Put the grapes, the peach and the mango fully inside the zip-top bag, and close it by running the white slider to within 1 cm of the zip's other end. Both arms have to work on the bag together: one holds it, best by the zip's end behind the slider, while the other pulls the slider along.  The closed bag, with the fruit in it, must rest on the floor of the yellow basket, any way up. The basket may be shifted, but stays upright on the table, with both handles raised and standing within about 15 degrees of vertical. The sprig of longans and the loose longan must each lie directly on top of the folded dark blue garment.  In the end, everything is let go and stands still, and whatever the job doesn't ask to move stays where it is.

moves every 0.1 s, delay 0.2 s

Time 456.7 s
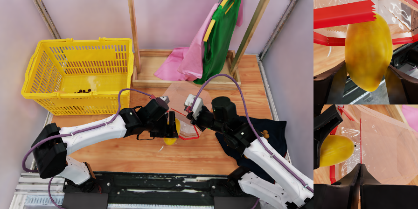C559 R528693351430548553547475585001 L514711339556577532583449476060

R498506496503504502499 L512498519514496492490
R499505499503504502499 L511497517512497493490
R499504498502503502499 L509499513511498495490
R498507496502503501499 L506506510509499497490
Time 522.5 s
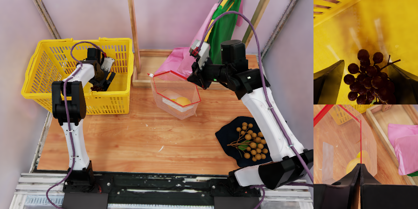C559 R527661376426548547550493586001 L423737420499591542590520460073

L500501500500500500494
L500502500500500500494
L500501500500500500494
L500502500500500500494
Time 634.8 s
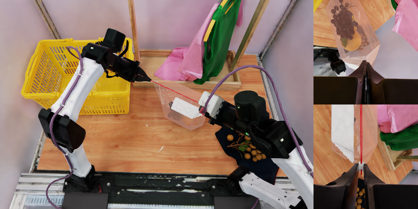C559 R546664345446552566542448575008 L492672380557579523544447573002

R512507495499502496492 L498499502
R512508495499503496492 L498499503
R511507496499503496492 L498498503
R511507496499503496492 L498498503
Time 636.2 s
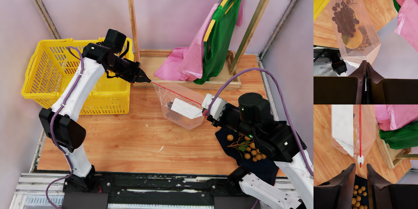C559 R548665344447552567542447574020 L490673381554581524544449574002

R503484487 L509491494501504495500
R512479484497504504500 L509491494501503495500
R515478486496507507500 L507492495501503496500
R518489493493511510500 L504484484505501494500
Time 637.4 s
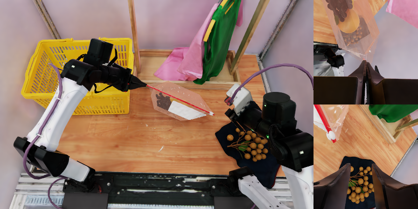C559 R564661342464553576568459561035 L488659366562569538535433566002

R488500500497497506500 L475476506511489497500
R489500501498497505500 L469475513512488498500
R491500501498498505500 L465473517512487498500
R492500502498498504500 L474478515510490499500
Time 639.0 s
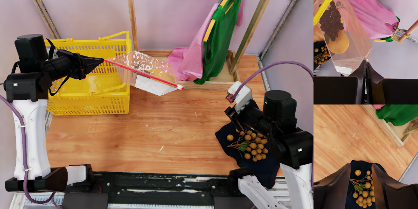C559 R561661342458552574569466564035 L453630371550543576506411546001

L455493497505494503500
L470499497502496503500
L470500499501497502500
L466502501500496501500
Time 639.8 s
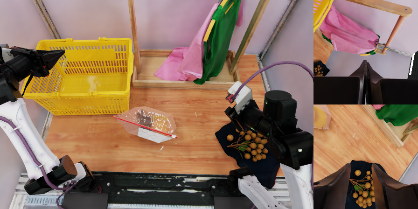C559 R561661342458552574569466564035 L426619370533531589501405533000

L458505505499494500500
L455514512495492500500
L458522517492492500500
L466525517491493499500
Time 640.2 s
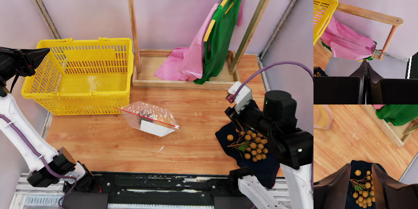C559 R561661342458552574569466564035 L416618370528529592500405530000

L468532521488492500500
L469538524486491501500
L469543527484490501500
L471550528483491501500
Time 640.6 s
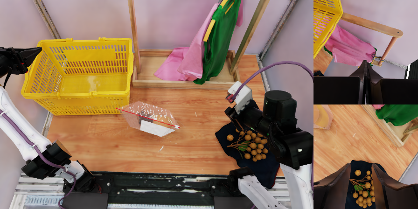C559 R561661342458552574569466564035 L407623375525533591497406535000

L474553526482491501500
L476553522482492502500
L476559519481493501500
L477566516481494501500
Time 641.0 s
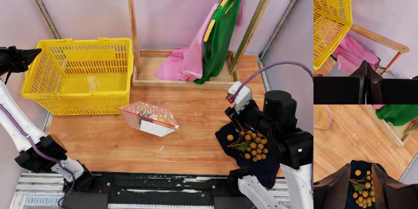C559 R561661342458552574569466564035 L402631382520543588495411545000

L480564512482495500500
L482565510482496501500
L482563510483496502500
L483560509484497502500
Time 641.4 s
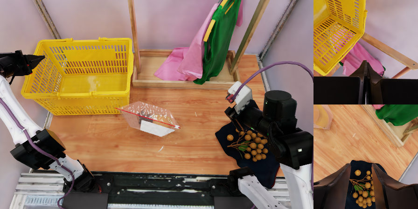C559 R561661342458552574569466564035 L398644385517554582492417556000

L484563508484497502500
L485563507485498502500
L488556505487498502500
L490552504489498502500
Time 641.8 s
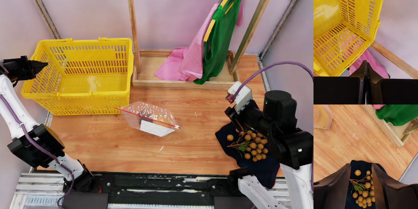C559 R561661342458552574569466564035 L395656387516562577491424564000

L491548503491499503500
L493546502492499503500
L494537501494499503500
L495532500495499503500
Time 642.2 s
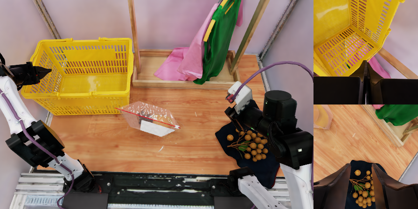C559 R561661342458552574569466564035 L393666388516567573490428569000

L496528499495499503500
L498527498495499503500
L499526497495499503500
L499525496496499503500
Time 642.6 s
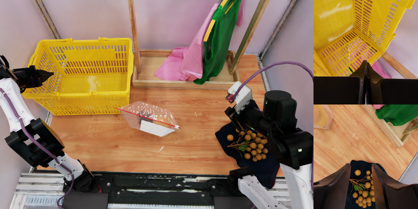C559 R561661342458552574569466564035 L392672389515568572490429569000

L500524495496499503500
L500522495496499503500
L500518495496499503500
L499515495496499503500
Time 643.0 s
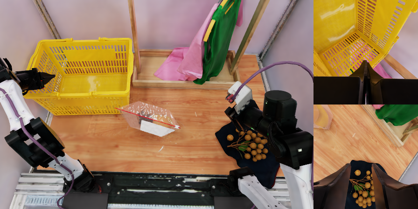C559 R561661342458552574569466564035 L392677389515568571490429570000

L500514495496499502500
L500514494496499502500
L501515494495499502500
L501515493495499502500
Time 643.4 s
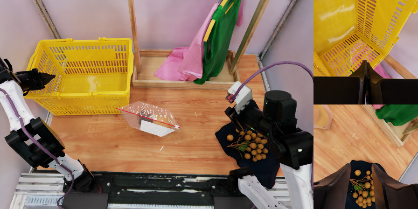C559 R561661342458552574569466564035 L392677389515568572490429569000

L501513494495500502500
L501508496497500501500
L500504497
L501503498
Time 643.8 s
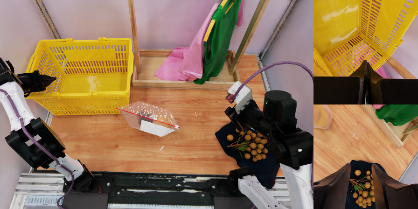C559 R561661342458552574569466564035 L392680388514570570491430571000

L501501498
hold
hold
hold
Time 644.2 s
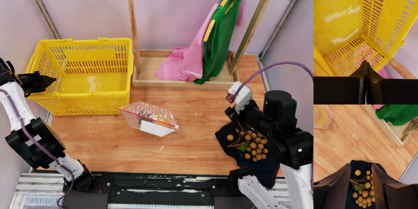C559 R561661342458552574569466564035 L392680388513571569492431572000

hold
hold
hold
L506483503505506502514
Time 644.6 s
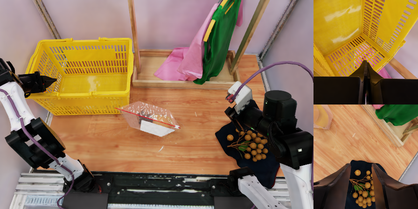C559 R561661342458552574569466564035 L392681388514571569491432572000

L511466506510512504507
L516452507515518506509
L519441510519522508500
L524452506519524508505
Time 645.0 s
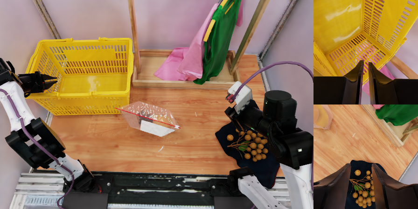C559 R561661342458552574569466564035 L393678387516570570495430571008

L527466501516525508500
L530482497514525508500
L531485493514525510500
L531484491516525512506
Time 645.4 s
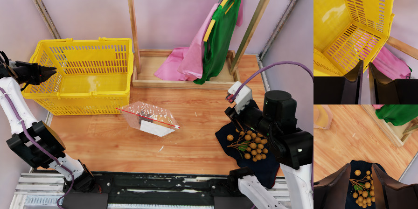C559 R561661342458552574569466564035 L399665389525560576515420558011

L532484488517525513506
L533487487517525513507
L533492487515525512500
L533495488514525511505
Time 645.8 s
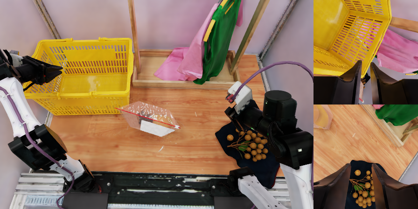C559 R561661342458552574569466564035 L408661385536552577538416539017

L532496488514525511500
L532496487514525511505
L532495486514525511500
L532495486514525511505
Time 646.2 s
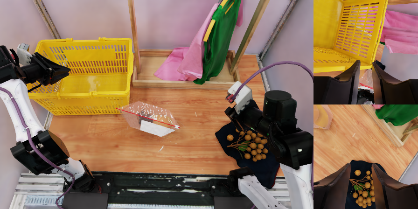C559 R561661342458552574569466564035 L416659383546548575553418521022

L531495486514525511500
L531493486515525511505
L531491486515525511500
L531488486516524511505
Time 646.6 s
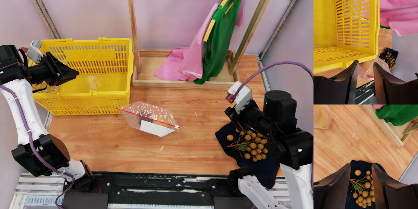C559 R561661342458552574569466564035 L425659379556547568565424498027

L531485486517524512500
L531484486518524512505
L530484486518524511500
L530487486518524509500
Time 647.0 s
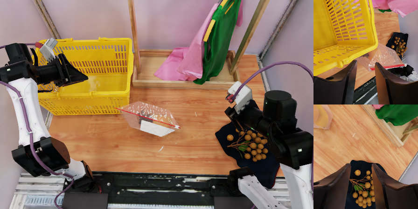C559 R561661342458552574569466564035 L435659374566547558571435472033

L530491486518524507500
L531495486518525504500
L531498486519526501500
L531503486518526499500
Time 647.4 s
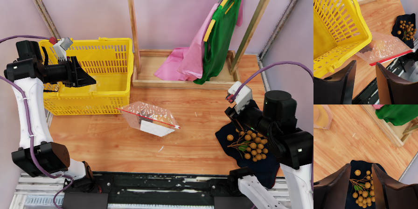C559 R561661342458552574569466564035 L443658371573546550568447450035

L532508486516526497500
L532509486515526497500
L532507487516526497500
L532506486516526497500
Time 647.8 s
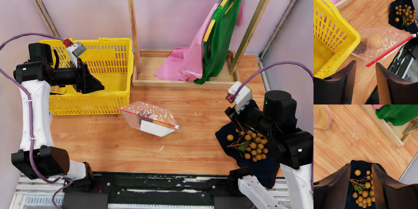C559 R561661342458552574569466564035 L453660366584541537552460425035

L532507486516526496500
L532508485515526496500
L531509486514525496500
L531510486513525496500
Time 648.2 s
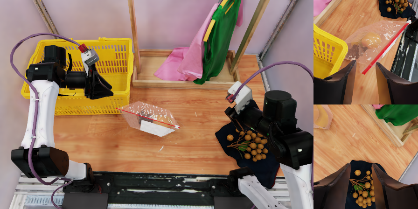C559 R561661342458552574569466564035 L461662362590538523535473410035

L531512488512525496500
L531514488511525497500
L531515488510525497500
L522511492506517497500
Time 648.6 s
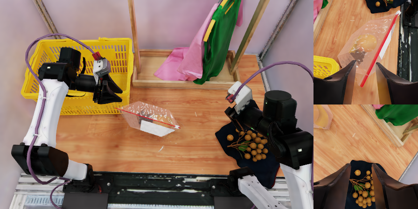C559 R561661342458552574569466564035 L470664358593536506511489401035

L520509493505516496500
L518507494505514496500
L520508493504515497500
L516505495501511497500
